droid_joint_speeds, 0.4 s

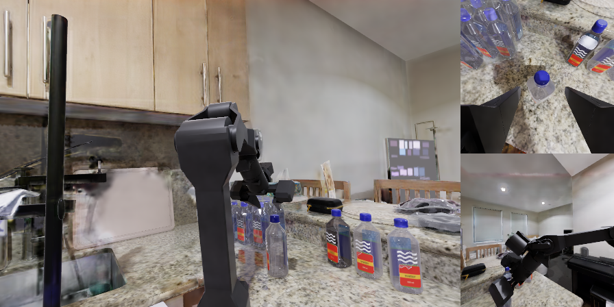R joints 41 81 71 -39 13 14, 317 222 215, 63 25 -74, 37 -93 1, 61. Camera -161 -269 344, 57 82 5, 82 -57 -4

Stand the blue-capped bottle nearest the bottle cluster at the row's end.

[-0.04, 0.11, -0.05, 0.17, -0.02, -0.03, 0.30]
